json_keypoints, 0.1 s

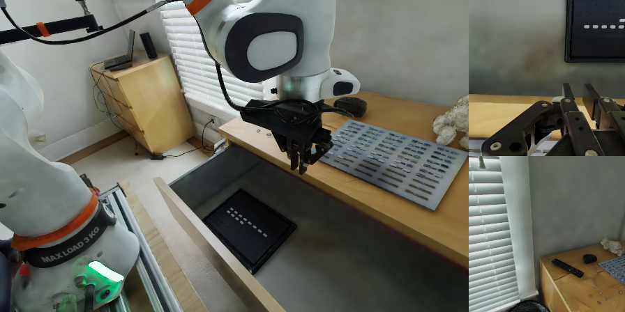R 428 -145 57, -1 0 -100, -10 100 0, 18. Camera 121 -403 407, 40 69 -60, 79 -60 -16
{"arm": {"points": [429.5, -145.5, 176.6, 430.2, -164.0, 56.6, 426.5, -126.4, 56.7]}}

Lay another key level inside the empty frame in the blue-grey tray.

{"arm": {"points": [394.4, -115.4, 166.6, 397.1, -134.5, 46.6, 393.8, -96.7, 46.5]}}
